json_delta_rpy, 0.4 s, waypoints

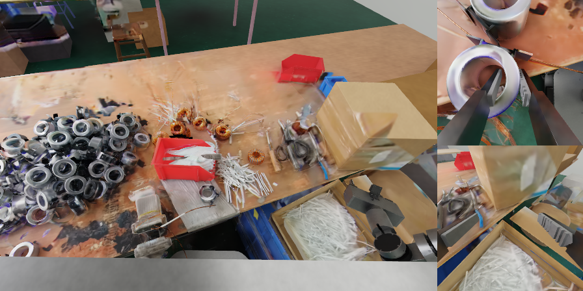R 425 -564 123, 78 -40 -48, -45 -89 0, 78. L 114 598 19, 52 3 -86, 4 -100 -1, 21. Base. Camera 80 -2 809, 60 -3 -80, 1 -100 4

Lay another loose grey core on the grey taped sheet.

{"right": {"position": {"x": -0.1, "y": 0.0, "z": 0.0}}, "left": {"position": {"x": 1.3, "y": -5.1, "z": 8.6}, "rotation": {"roll": 0.3, "pitch": 0.1, "yaw": -0.9}, "grip": 0.00}}
